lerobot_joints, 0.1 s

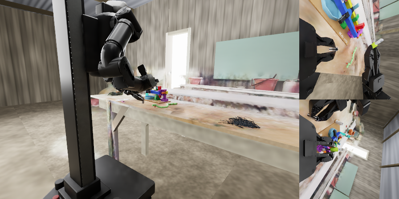R joints 39 -15 6 -125 19 -14 6, 374 -119 178, 92 40 -3, 37 -83 42, 19. L joints 125 127 73 -114 50 1 12, 326 -30 35, 36 -79 -50, -91 -41 0, 18. Camera -577 -840 258, 76 62 -18, 63 -77 0
{"right_j1.pos": 39.4, "right_j2.pos": -15.3, "right_j3.pos": 6.3, "right_j4.pos": -124.9, "right_j5.pos": 18.6, "right_j6.pos": -13.7, "right_j7.pos": 5.5, "right_grip.pos": 20, "left_j1.pos": 125.4, "left_j2.pos": 127.1, "left_j3.pos": 73.2, "left_j4.pos": -114.2, "left_j5.pos": 49.8, "left_j6.pos": 0.7, "left_j7.pos": 11.8, "left_grip.pos": 20}

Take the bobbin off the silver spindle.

{"right_j1.pos": 39.4, "right_j2.pos": -15.3, "right_j3.pos": 6.3, "right_j4.pos": -124.9, "right_j5.pos": 18.6, "right_j6.pos": -13.7, "right_j7.pos": 5.5, "right_grip.pos": 5, "left_j1.pos": 125.6, "left_j2.pos": 127.4, "left_j3.pos": 73.1, "left_j4.pos": -113.7, "left_j5.pos": 49.7, "left_j6.pos": 0.5, "left_j7.pos": 11.7, "left_grip.pos": 4}
